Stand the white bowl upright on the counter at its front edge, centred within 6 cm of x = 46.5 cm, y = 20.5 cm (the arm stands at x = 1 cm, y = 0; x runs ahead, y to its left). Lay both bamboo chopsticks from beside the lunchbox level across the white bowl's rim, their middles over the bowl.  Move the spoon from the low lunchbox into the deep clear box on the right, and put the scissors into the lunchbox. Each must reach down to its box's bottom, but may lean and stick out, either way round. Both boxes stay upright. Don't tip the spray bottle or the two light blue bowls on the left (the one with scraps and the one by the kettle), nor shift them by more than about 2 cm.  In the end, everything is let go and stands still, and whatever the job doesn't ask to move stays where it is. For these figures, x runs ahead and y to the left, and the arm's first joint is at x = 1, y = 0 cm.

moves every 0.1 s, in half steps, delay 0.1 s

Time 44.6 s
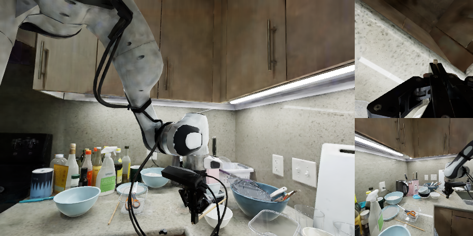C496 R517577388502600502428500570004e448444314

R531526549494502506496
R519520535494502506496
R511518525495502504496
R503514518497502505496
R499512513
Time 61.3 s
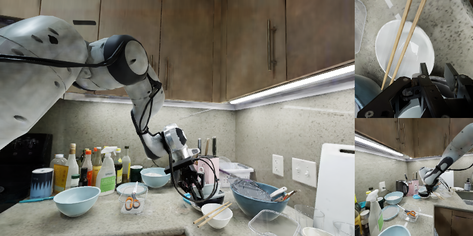C496 R526576429542589482418546535030e453463343

R498508503
R498510503
R496510502
R498508503
R498504503
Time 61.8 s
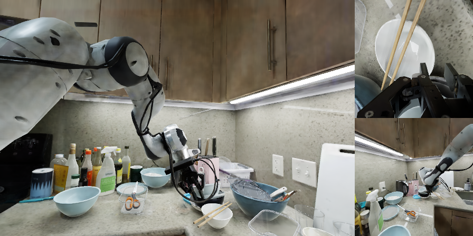C496 R526577429542589482418546535030e453463344

R498500503
hold
hold
hold
hold
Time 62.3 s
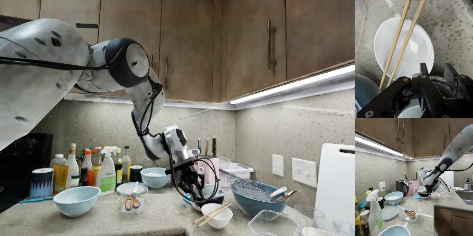C496 R525577429542589482418546533030e454464344

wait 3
R508514495
R514528492
R523550488
R532566486
R534564490
R533556492
R527540498
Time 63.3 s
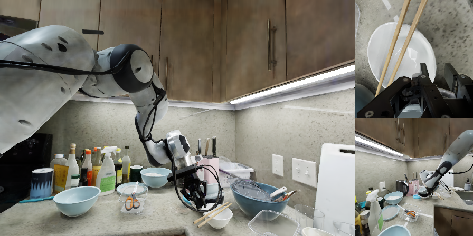C496 R529586426540589481417545533030e456467346

R521526501
R516512505
R512506507505500496500
R512502507505500496500
R512502507
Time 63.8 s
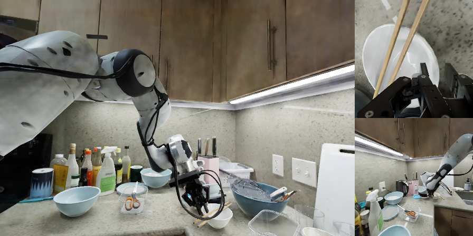C496 R530589426540589481417545533030e457469347

R511504504
R511504504
R510504503
R503504502
hold
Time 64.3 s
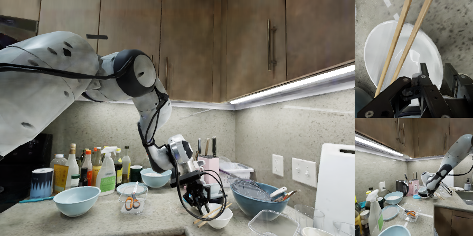C496 R532589426541589482417545533030e458469347

hold
hold
hold
hold
hold
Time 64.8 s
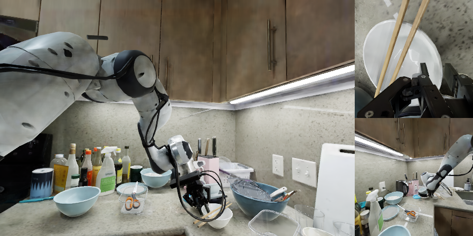C496 R531590426542589483418545534030e458469347

hold
hold
hold
R501498498500500500470
R501498498500500500470
R499498497500500500473
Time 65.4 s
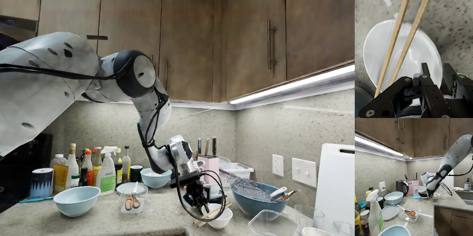C496 R532590426542589483418545534016e457469347

R498498499500500500484
R498498499500500500494
hold
hold
R492488493
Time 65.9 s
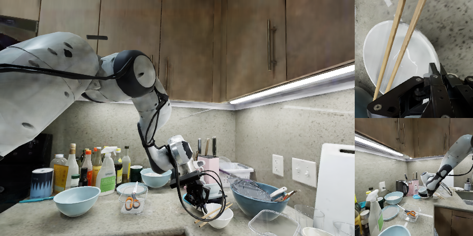C496 R532589426542589483418546534004e456467346

R485476486
R462464463
R440452441
R411448412
R390448392
R368454386502494501496
R351458387502490501496
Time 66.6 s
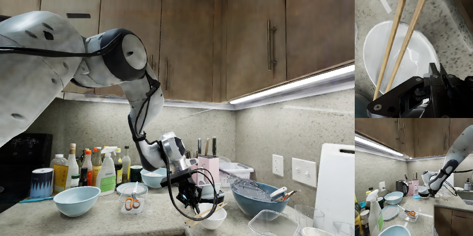C496 R518585415542589482418546534004e450458339

R339462403502476501496
R334464419502464501496
R328466437502456501496
R329466447503452499496
R333466456503452499496
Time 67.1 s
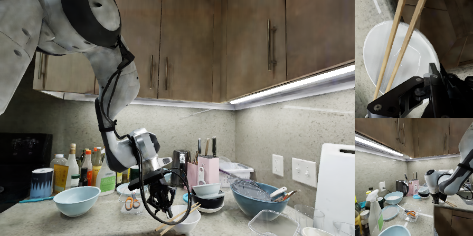C496 R488583404544589490412545515004e439446325

R337468465503452499496
R340470474503452499496
R342472484503450499496
R343474497504450498496
R344476507504450498496
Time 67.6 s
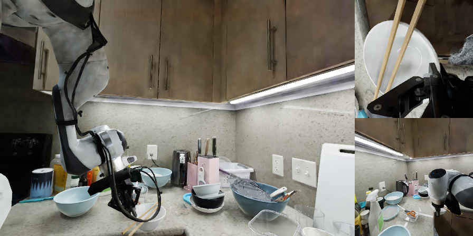C496 R455582400544590505411544487004e430441315

R347480522504450498496
R348484532504450498496
R361488541504454498496
R374494543503458499496
R397502543503466499496
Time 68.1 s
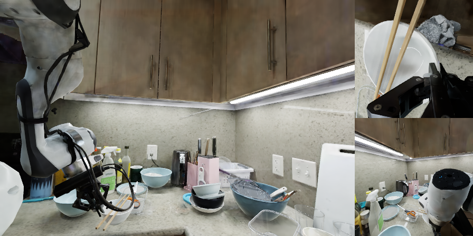C496 R426581403541590519420545461004e424440313

R417512546503472499496
R438520542503482499496
R451526538502492501496
R466526533
R474524531
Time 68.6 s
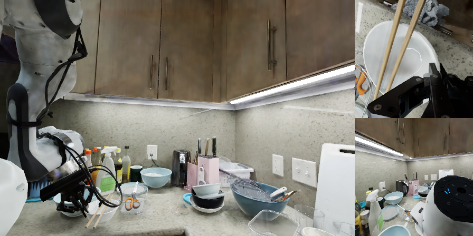C496 R414586406538590523425545452004e422442318

R483518529
R488514528
R489508526
R492504525
R493498524
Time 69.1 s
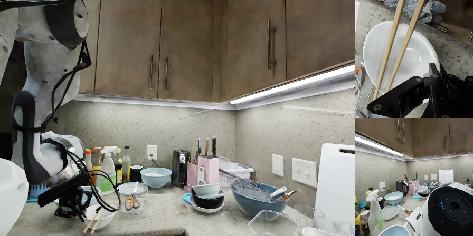C496 R412589407538590523425544452004e422444323

R495498520
R493498519
R494498517
R494498517
R494498517
R494498517
R495498513
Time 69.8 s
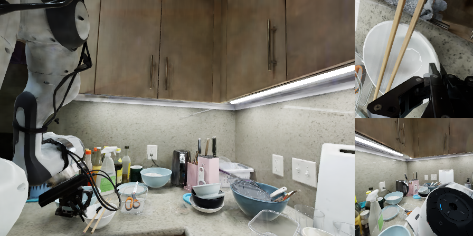C496 R412590408538590524424545452004e422444324

R498498508
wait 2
R504498498
R504498498
R504498498
R504498498
R504498498
R504498498
R504498498
R504498498
R504498498
R504498498
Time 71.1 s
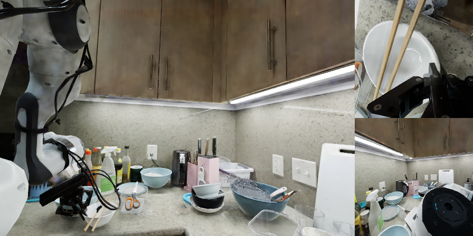C496 R411590409538589524425545452004e422445324

R504498498
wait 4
R499498497500498500520
R499496497500498500520
R499496497500500500518
R499498497500500500509
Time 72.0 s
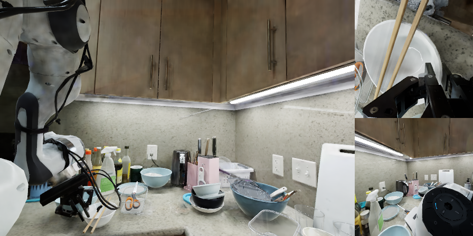C496 R412589410538589524425545452024e422444324

R495484492
R488468488
R476424481498500499515
R467384473497500501515
R467366473497498501528
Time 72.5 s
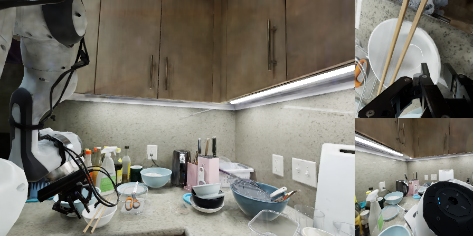C496 R409582409538589524424545453036e421442317

R473362472498496499518
R482394475498496499520
R486426477497496501513
R490464482496498502500
R491488488493498503500
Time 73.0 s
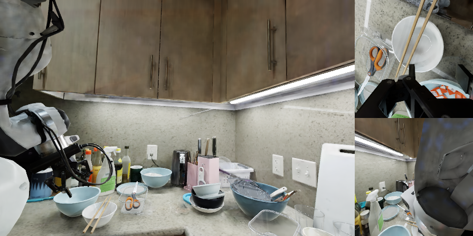C496 R406562406540588526425548454059e419438300

R489502491492498505500
R487506495492496505500
R486504496492496505500
R486504496494496506500
R487502499495498504500
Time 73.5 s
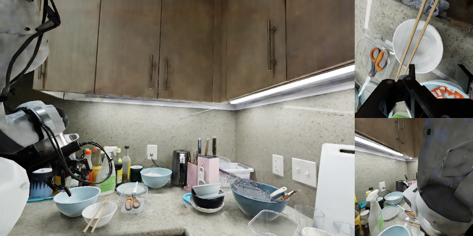C496 R406562405539588525425547453059e419437298

R492500502
R495500504
R499498506
R500498507
R499500506
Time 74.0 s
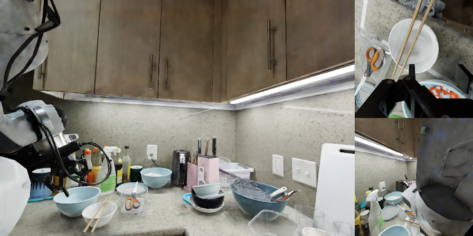C496 R405562405538589524425545452059e419437298

R498502503
hold
hold
hold
hold
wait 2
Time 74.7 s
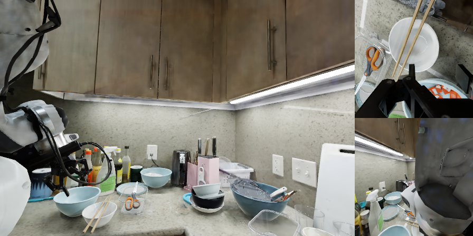C496 R405562405538589524425545452059e419437299

hold
hold
hold
hold
hold
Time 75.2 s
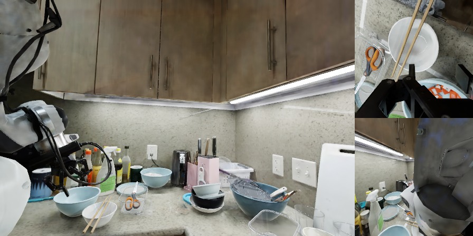C496 R405562405538589524425545452059e419437299

hold
hold
hold
hold
hold
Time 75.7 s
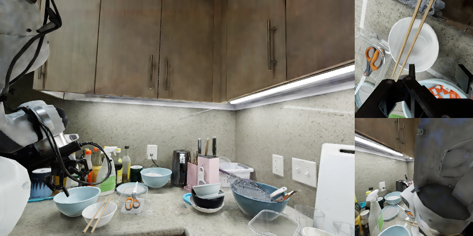C496 R405562405538589524425545452059e419437299

hold
hold
hold
hold
hold
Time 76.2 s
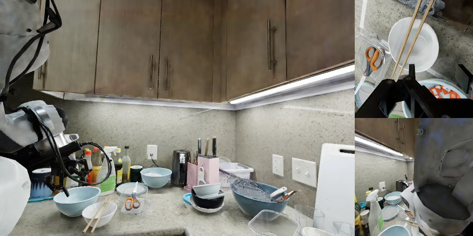C496 R405562405538589524425545452059e419437299

done
